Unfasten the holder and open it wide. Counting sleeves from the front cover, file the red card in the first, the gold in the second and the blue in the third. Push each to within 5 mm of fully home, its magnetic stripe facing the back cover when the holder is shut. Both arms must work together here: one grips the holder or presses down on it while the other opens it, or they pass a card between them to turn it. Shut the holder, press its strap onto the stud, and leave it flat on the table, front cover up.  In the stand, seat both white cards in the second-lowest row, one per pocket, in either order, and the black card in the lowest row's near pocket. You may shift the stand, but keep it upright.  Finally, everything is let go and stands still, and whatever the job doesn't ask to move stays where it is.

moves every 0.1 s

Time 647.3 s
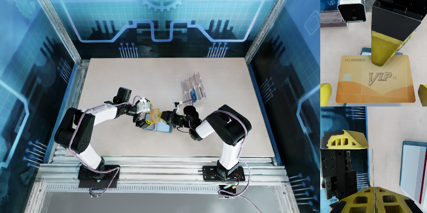C561 R493718358409523535524597500000 L488718359585553503503501400093

R501501502 L497502499
L498502498
L498502498
L498502498
L498502498
L499502498
L499501498
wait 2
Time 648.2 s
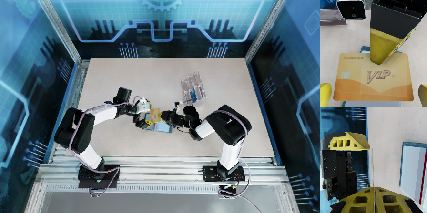C561 R493718358409523536524597500000 L488718359584554503503500400093

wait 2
L499502500
L499503500
L499504500
L499506500
L500505501
L500504501
L500504502
L500504502
L500504502
L500503502
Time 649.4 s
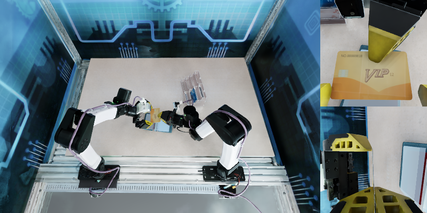C561 R493718358409523536524597500000 L487719358584554502503499400093

L500503502
L500501502
hold
hold
hold
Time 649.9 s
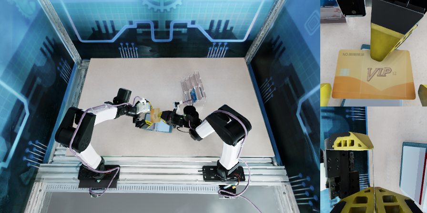C561 R493718358409523536524597500000 L487720359584554503504499400093

hold
hold
L501501500
hold
hold
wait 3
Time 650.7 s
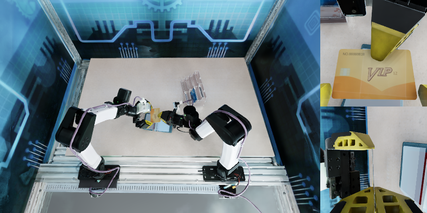C561 R493718358409523536524597500000 L487720359584554503504499400093

L501500500500501499478
L501500500500501499478
L501500500500501499488
L501499500500500500491
L501499500500500500491
L500499500500500500491
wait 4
R500500500500500500522
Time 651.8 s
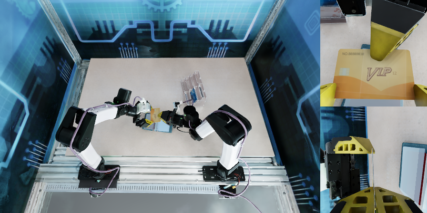C561 R494718358410523536525597500003 L487720359584554503504499400081

R500500500500500500522
R500500500500500500516
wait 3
R511497501
R523494502
R529496498497498493500
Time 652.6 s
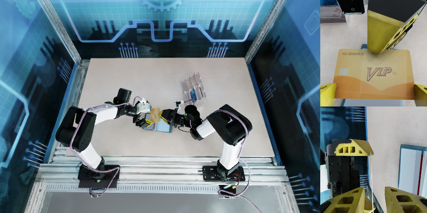C561 R497718360410524537525597499022 L487720359584554503504499400081

R531499492495496487500
R525504484492493482500
R522516478489491479500
R518527477486491476500
R515529476486492476500
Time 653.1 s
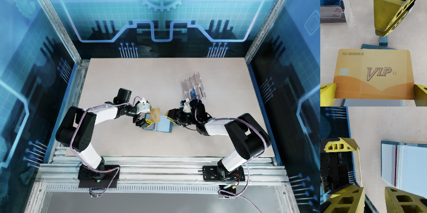C561 R505719357415544530544590494022 L487720359584554503504499400081

R512528475487492476500 L497509500500504505490
R511526475488493476500 L493518501500508511490
R508523477490494477500 L491524502501510515490
R506519478491494479500 L489527501501510516490
R505517481492495482500 L487527497500509515490
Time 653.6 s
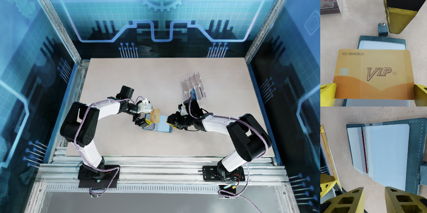C561 R507727350427566517565575488022 L486725360578562496495500400081

R506513486494497487500 L489521496499506512490
R506510490495498491500 L490518497500505510490
R506508492496499494500 L491515498500505509490
R503505494497499495500 L492516499500505509490
R502503496498499496500 L493516500500505509490
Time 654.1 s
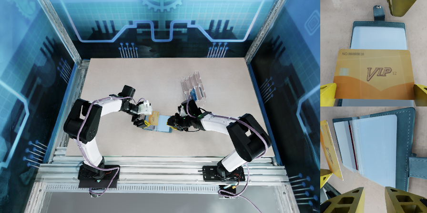C561 R508729348432572514571569486022 L484729360572569493489501401081

R501502496498499497500 L492516499499505509490
R501502497 L493515499499505509490
R501502497 L494512498499504508490
R500502498 L495509497499503506490
L496508496499502505490
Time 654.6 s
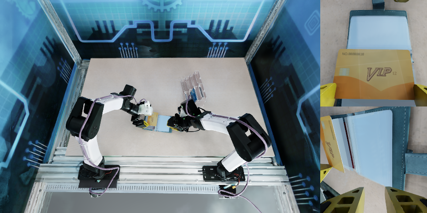C561 R508730347434574512573567486022 L483732361567573491486501401081

L497507497499502504490
L497506498499502503490
L497506498499501503490
L498505498
L499503498
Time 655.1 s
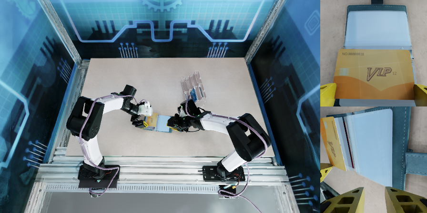C561 R508730347434574512573567486022 L482733360566575490485500401081

L499502499
hold
hold
hold
hold
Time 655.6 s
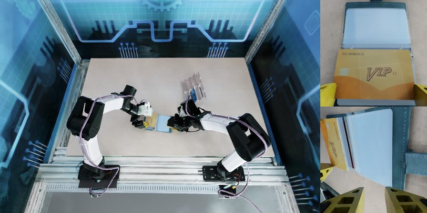C561 R508730347434574512573567486022 L481734360565575490485500401081

R497502500500500500478 L504500498500500502490
R494505500500499500478 L507500497500499505490
R491507500500499500492 L510501495501499507490
R489507501 L511501494500498508490
R491502503 L507501497500497506490
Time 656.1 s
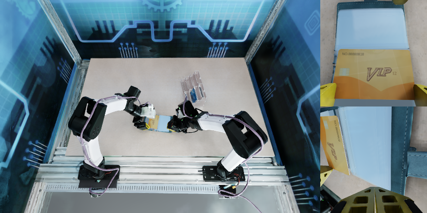C561 R506733346435576509574566486000 L484735358560579489482500402081

R494499505502501502500 L504501500500496503490
R496499506502501502500 L501500502500496502490
R496501506502501502500 L500500502500496501490
R496503505 L500501502500496501490
R496503504 L500502502500496501490
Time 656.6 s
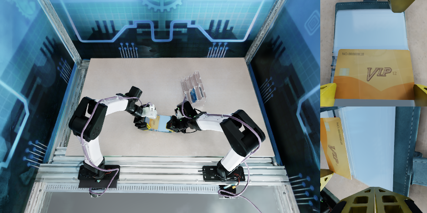C561 R505735346435575510574566487000 L485735358559580489483499401081

R497503503 L500503502500497501490
R498504503 L500504502500497501490
R499506502 L500504502500497501490
R500507501 L500504502500497501490
R500506500 L500504501500497501490
